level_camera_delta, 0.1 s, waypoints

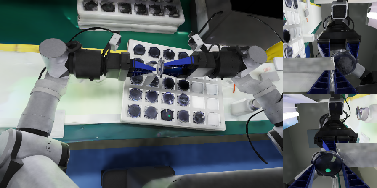R 170 502 240, -100 0 -5, 0 100 0, 48. L 139 521 239, 100 0 5, 0 -100 1, 8. Camera 739, 19 94 28, 98 -19 0

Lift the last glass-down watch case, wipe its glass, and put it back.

R500500500500500500482 L503477498500500500492
